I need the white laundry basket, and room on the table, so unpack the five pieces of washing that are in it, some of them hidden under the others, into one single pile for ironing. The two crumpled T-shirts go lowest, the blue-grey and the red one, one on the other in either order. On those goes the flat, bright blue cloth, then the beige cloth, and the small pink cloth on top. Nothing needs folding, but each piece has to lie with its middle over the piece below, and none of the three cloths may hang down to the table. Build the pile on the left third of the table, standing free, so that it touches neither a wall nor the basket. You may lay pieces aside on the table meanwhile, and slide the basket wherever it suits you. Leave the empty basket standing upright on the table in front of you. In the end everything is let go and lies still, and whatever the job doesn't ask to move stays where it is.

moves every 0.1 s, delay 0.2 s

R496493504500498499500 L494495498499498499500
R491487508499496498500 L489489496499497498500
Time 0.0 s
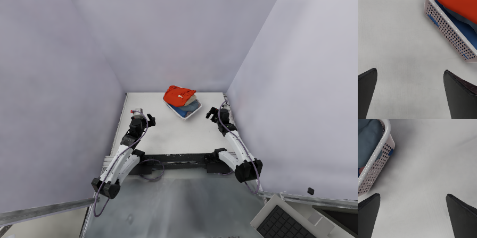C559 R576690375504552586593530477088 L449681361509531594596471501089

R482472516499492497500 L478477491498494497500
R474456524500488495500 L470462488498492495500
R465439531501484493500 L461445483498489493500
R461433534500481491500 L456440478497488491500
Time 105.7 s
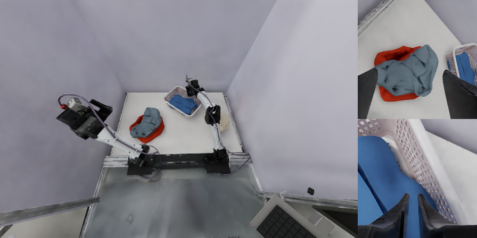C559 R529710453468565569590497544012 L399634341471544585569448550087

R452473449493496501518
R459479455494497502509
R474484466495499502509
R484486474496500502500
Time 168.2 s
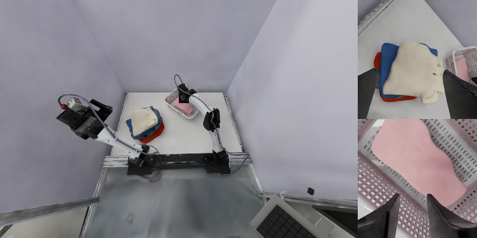C559 R516701418495578562600501506037 L399634341471544585569448550087

R507497510503503499500
R504499503
hold
R498499500
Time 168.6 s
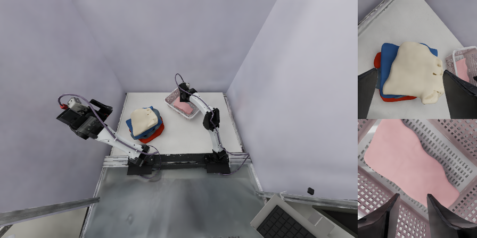C559 R519700422499576564600499502037 L399634341471544585569448550087

R498499500
R498499499
R498500499
R499500498
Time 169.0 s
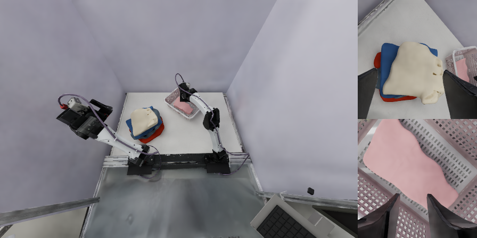C559 R519700422500576565600499501037 L399634341471544585569448550087

R499500498
R499500498
R499498499
R500498499
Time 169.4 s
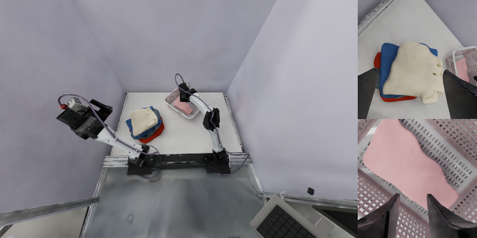C559 R519700423500576565600499501037 L399634341471544585569448550087

R500507500501500500500
R500516501
R500531503504500500500
R500535507507500501500
R498533510509500502500
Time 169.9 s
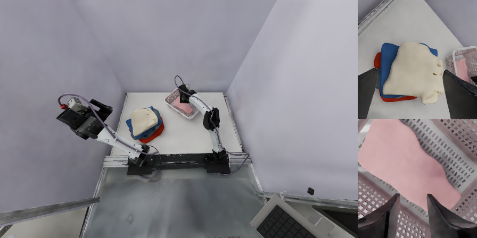C559 R520707422501578563600498501037 L399634341471544585569448550087

R497524514511500503500
R495512515512500504500
R495509512510500503500
R496506507508500502500
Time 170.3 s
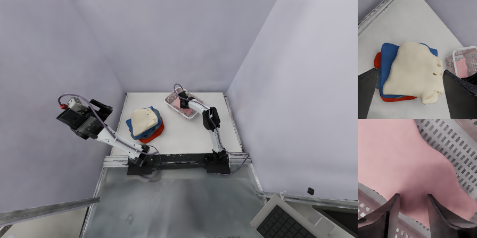C559 R521724420501578563600497501037 L399634341471544585569448550087

R497504504507500501500
R498504501505500500500
R499505499
R499505499501499499480
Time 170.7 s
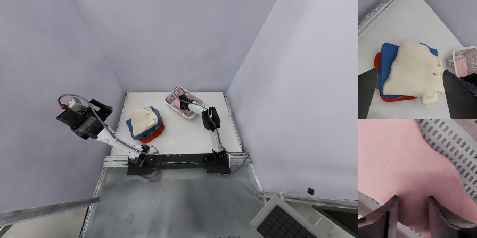C559 R520727422500573568600500500037 L399634341471544585569448550087

R499505498500499499480
R499506496499498499469
R499506495498498499481
R499506494498498498490
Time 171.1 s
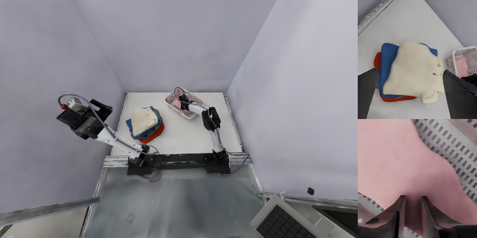C559 R520727423500571570600501499016 L399634341471544585569448550087

R499506495497498498492
R500506495497498498492
R500506495497498498492
R500506495497499498492
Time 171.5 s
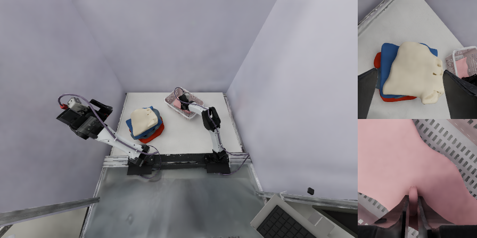C559 R520727423500571571600501500010 L399634341471544585569448550087

R500506495497499499492
R500506495
R500505495
R500505495
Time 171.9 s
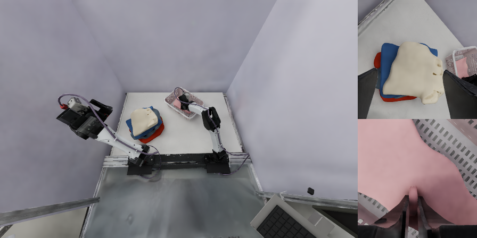C559 R520727423500571571600500500010 L399634341471544585569448550087

R500505495
R500505495
R501505496
R500504496
R500504497
R501504497
R501503498
R501503498
R501503498
R501503498
R500503498
R500503498
R501503499
R501503499
R500503499
R500503499
R501503499
R501503499
R501503499
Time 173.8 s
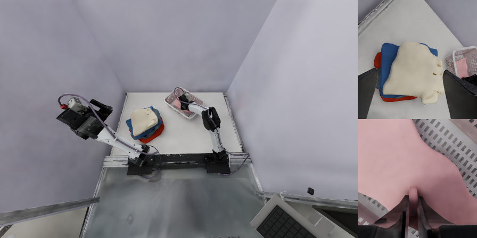C559 R520727423500571570600500500010 L399634341471544585569448550087

R500503499
R500495500500500499492
R500488501501500500492
R501481502
R500474504503499500492
R500463506504499501492
R499453509507499502492
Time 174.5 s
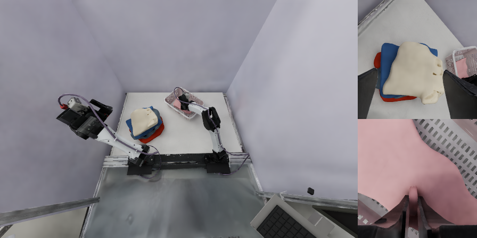C559 R520727422500572569600499501010 L399634341471544585569448550087

R498441512509499503492
R498430515512499504492
R496417518515499505492
R494405523518500507492
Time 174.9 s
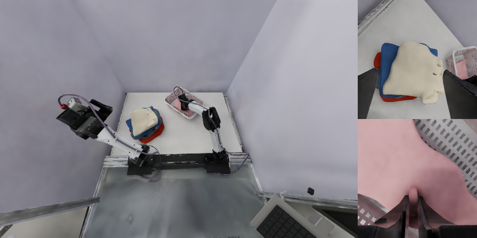C559 R521727418502578563600496503010 L399634341471544585569448550087

R492394527522500509492
R490386530525501510492
R490380527527501511492
R490377525527501511492
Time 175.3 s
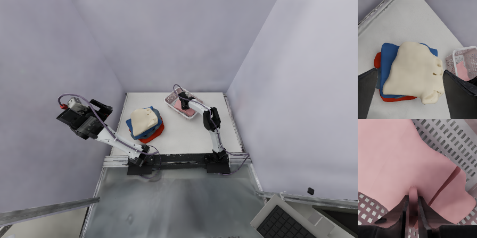C559 R522720416503581558600493506010 L399634341471544585569448550087

R492375521527501511492
R493373519528501511492
R495377516527501511492
R497381514527502510492
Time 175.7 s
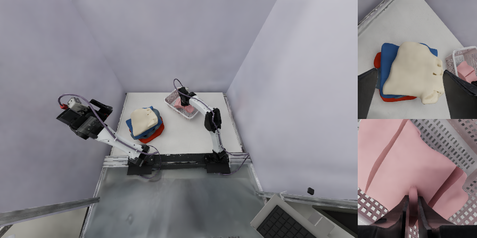C559 R520705416500579561600494508010 L399634341471544585569448550087

R499392515526503510492
R501404516525503509492
R503418517524504509492
R504426519523504508492
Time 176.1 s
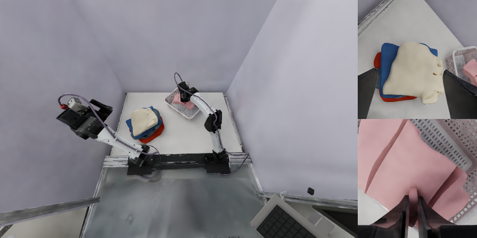C559 R517690414496576564599496510010 L399634341471544585569448550087

R503429522523505509492
R502428523524505510492
R500428525525505510492
R500432526525505510492
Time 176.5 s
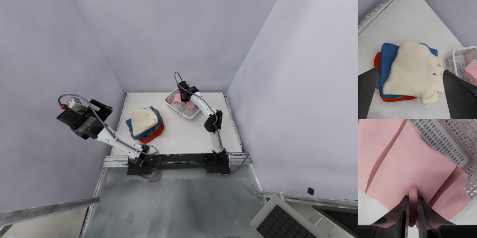C559 R518688412497578563599495511010 L399634341471544585569448550087

R499434525524504510492
R499441522522504510492
R497453520518503509492
R495470518514502507492
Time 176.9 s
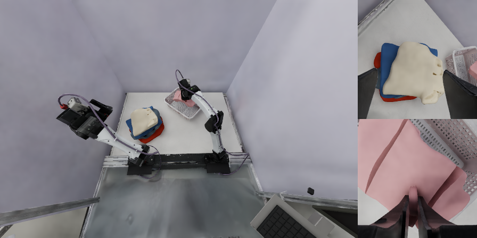C559 R519681414497572569600496509010 L399634341471544585569448550087

R492488516508501505492
R491502513504500503492
R492507509
R493509507
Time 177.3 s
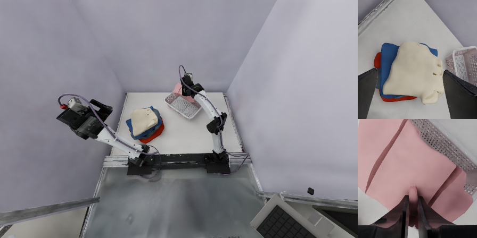C559 R519669417495562578600501506010 L399634341471544585569448550087

R495511505
R497513503
R498514501497499499492
R499513500497499499492
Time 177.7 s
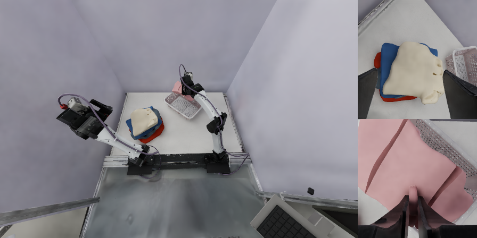C559 R518667419493559580600503506010 L399634341471544585569448550087

R499511499497499499492
R500506499
R499502499
hold
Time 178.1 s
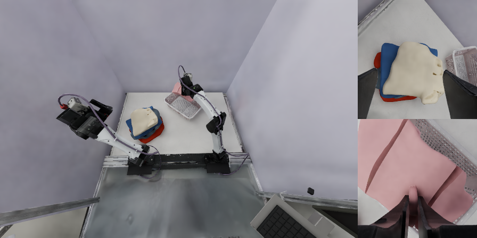C559 R517670419494561579600502506010 L399634341471544585569448550087

hold
hold
hold
hold
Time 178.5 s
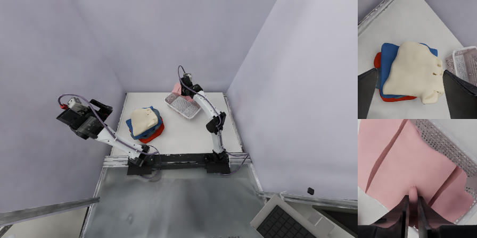C559 R517671419493561579600502507010 L399634341471544585569448550087

R502499499
R502499499
R501499499
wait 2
R501498499
R500498500
R500498500
R494494496501497500492
R488489492502494500492
R476480484504488500492
R465471478506483501492
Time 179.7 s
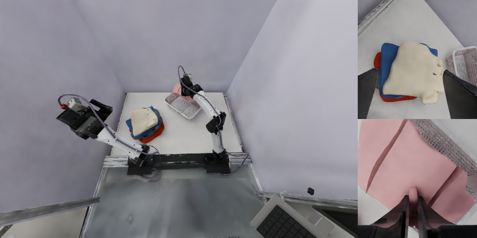C559 R517671419493562578600502507010 L399634341471544585569448550087

R453463470507477502492
R446455465509474504492
R445449463511472505492
R445449462512472506492
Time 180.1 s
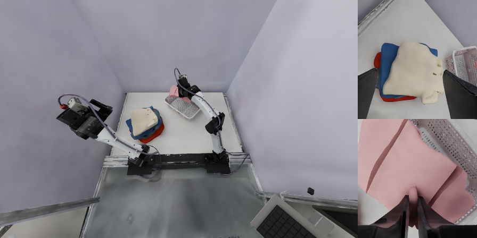C559 R508670414484562577598499522010 L399634341471544585569448550087

R443452462513472506492
R439454462513471507492
R436457461513471508492
R435460461513470509492
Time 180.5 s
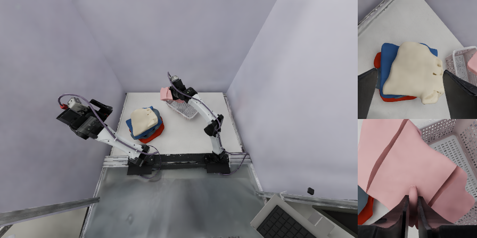C559 R493665403464559572588498547010 L399634341471544585569448550087

R434466462513471508492
R434471463512471507492
R433477464512471507492
R431486465510471506492
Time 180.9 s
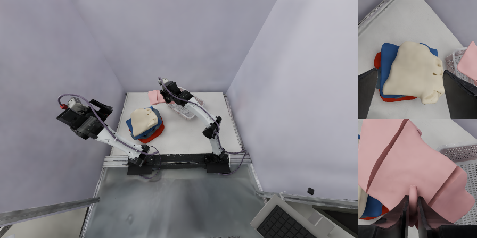C559 R477660392445554564575496566010 L399634341471544585569448550087

R437501468508476503492
R442507471507480502492
R452514473506485501492
R456514475506488501492
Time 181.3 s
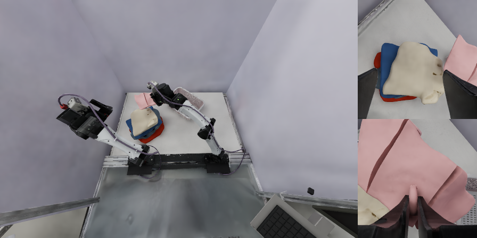C559 R458656381427546551554492584010 L399634341471544585569448550087

R460513478505491502492
R461515482505493502492
R464519485503495502492
R468517487502498502492
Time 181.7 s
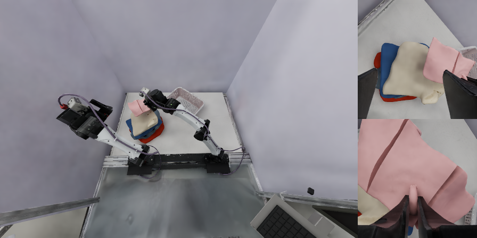C559 R447663373424547544544488589010 L399634341471544585569448550087

R473512490502500503492
R477509492503501504492
R482509494502501504492
R483510495502501504492
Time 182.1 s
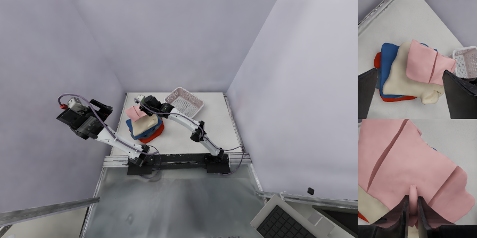C559 R440673369424551541540486591010 L399634341471544585569448550087

R486508495501502504492
R487505495501502505492
R488506494501501504492
R490507493500501504492
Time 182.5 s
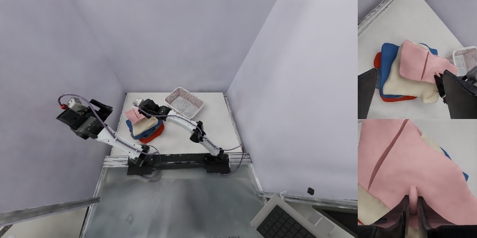C559 R437679369425551542540485590010 L399634341471544585569448550087

R492498494500501504492
R494494493500501505492
R496490492500501504492
R496490492500501504492
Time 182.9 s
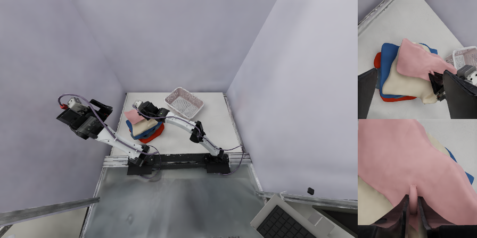C559 R435684369425551542540484590010 L399634341471544585569448550087

R497489491499500504492
R497489491499500504492
R497489491499500504492
R498489492499500503492
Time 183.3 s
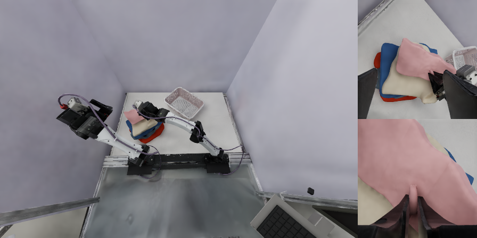C559 R435685369425550543541484590010 L399634341471544585569448550087

R498491494
R499493497
R500495501
R500497502
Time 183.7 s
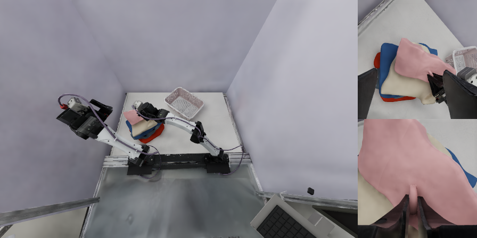C559 R434683367424549543541486590010 L399634341471544585569448550087

R500497502
R500497502
R500497502
R500497502
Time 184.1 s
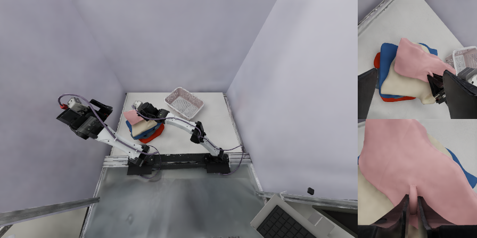C559 R434683366424549543541486590010 L399634341471544585569448550087

R500497502
R501500502
R501503501
R501506501
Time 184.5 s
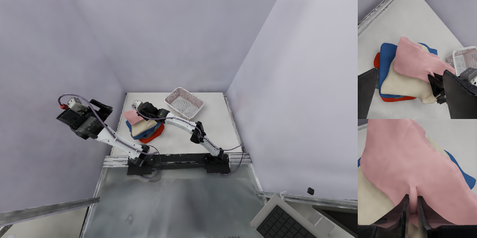C559 R434681366423548543542486590010 L399634341471544585569448550087

R501506501
R501505501
R501505500
R500505499
R502499497498500498492
R503494496496500498492
R505490493494500498492
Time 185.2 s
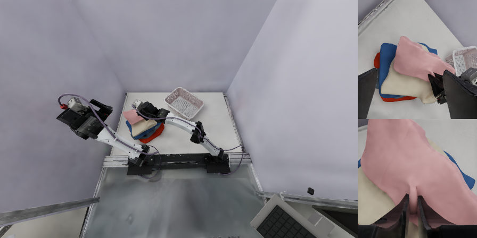C559 R434680366423548543542486590010 L399634341471544585569448550087

R505495490493500499492
R506513487491500496492
R507526486489500493492
R508523488490500493492
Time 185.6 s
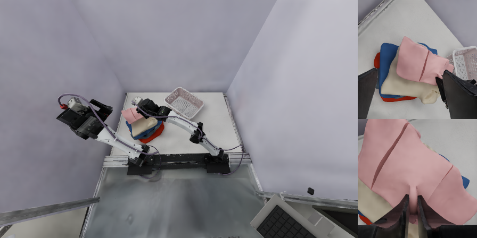C559 R435673365422547542542489590010 L399634341471544585569448550087

R506517490492500496492
R503515493493500497492
R503518493493500497492
R503513494494500498492
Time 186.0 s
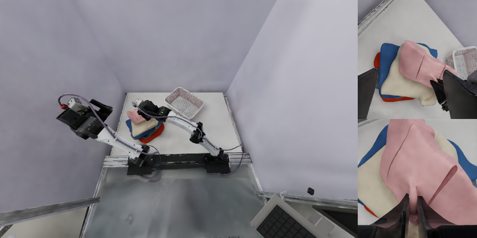C559 R437678363425554539542493591010 L399634341471544585569448550087

R503513494495499498492
R503512494495499498492
R502511494496499497492
R502511494496499497492
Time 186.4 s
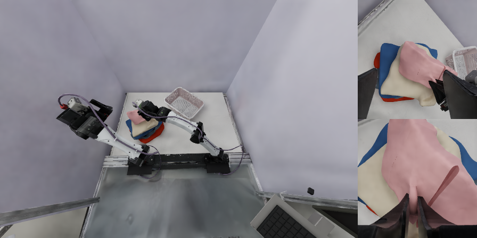C559 R437679362425555538542495591010 L399634341471544585569448550087

R502511494496499497492
R502511496496499497492
R502511496496499497492
R502510496497499497492
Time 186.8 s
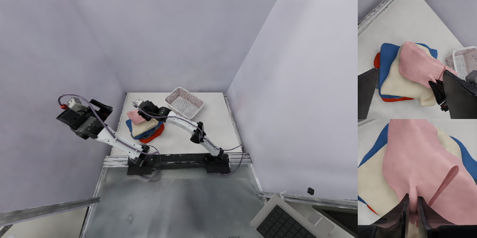C559 R437679362425555537542496591010 L399634341471544585569448550087

R502510497498499497492
R501510497498500497492
R501509497499500497492
R501509498
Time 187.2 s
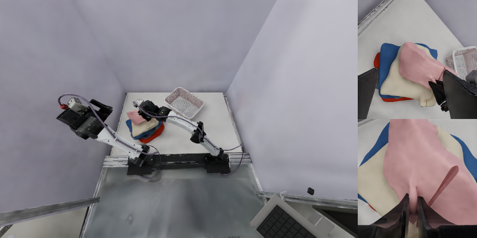C559 R438680362425556536542498591010 L399634341471544585569448550087

R500508498
R499508499
R499507499
R499507499
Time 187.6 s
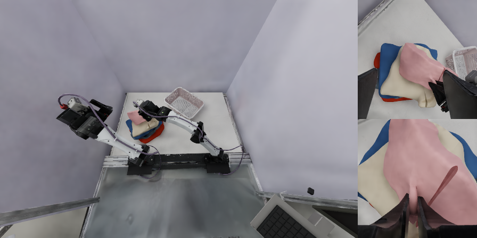C559 R438680361426557536542498591010 L399634341471544585569448550087

R499506499
R499506499
R499506499
R499506499
R499506499
R499506500
R499506500
R499505500
R499505500
R500505500
R500504500
R500504500
R501503500
R501503500
R501504500
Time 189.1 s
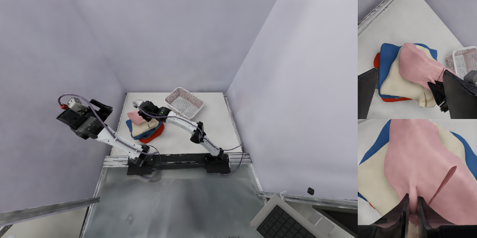C559 R438681361426557536542498591010 L399634341471544585569448550087

R501503500
R501503500
R501503500
R501502500
R501502500
